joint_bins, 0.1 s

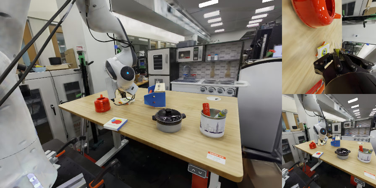R joints -14 23 21 -129 114 142 -67, 603 186 105, 53 71 -47, 27 38 88, 14. Camera -24 -431 331, 79 55 -28, 55 -83 -8

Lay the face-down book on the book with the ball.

128 129 128 128 128 128 127 0
